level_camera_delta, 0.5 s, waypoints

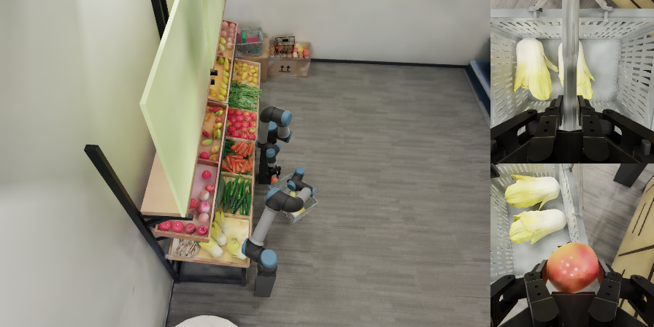R 279 2398 1474, 16 91 -38, -92 0 -40, 57. L 459 2403 1378, 0 100 0, -57 0 82, 17. Camera 2679, 1 83 57, 100 -1 0

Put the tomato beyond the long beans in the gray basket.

R591533518501479497460 L499500501500501500483
